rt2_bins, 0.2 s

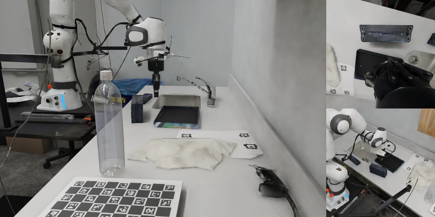R 473 -69 106, -2 0 -100, -19 98 1, 5. Camera 635 -1264 387, -10 95 -28, 99 11 -1

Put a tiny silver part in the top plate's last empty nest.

0 109 123 133 128 128 128 255
